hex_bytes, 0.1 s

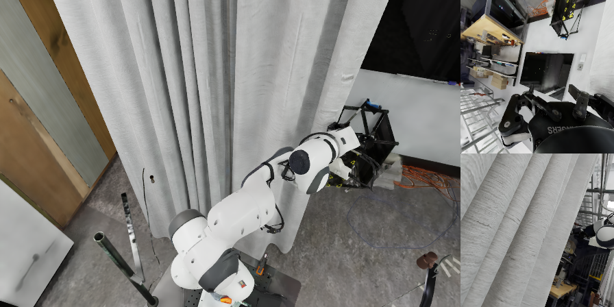R 454 744 670, 77 25 59, -64 24 73, 88. Camera 1437, 0 80 60, 100 0 0

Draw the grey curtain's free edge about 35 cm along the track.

81382B79A7C27FA811000
